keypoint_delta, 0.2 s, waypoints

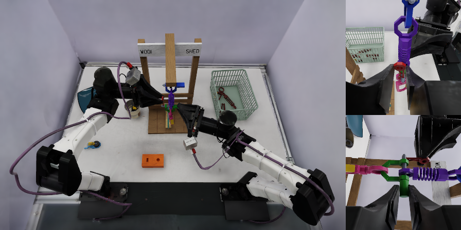R 34 653 414, -95 3 33, -4 -100 -3, 14. L -41 613 435, 100 -3 -4, -5 -5 -100, 17. Camera 956, 1 86 51, 100 -1 0

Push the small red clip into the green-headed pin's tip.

R500500501499486498500513499 L500510500501501517499499483
